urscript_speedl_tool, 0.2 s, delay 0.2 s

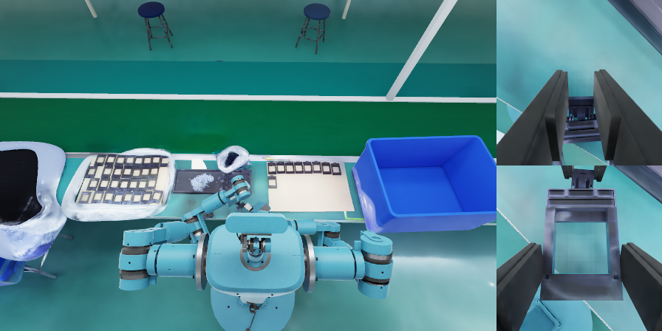R -16 1360 511, -39 82 41, 72 0 69, 51. L -72 1362 573, -6 100 7, 79 0 62, 17. Camera 1403, -1 86 51, 100 1 0

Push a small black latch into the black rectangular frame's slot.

speedl(in_tool([0.000, 0.000, 0.000, 0.00, 0.00, 0.00]), a=5) # right
rq_move(113) # right
speedl(in_tool([-0.004, -0.005, -0.003, 0.02, -0.13, -0.14]), a=5) # left
rq_move(245) # left
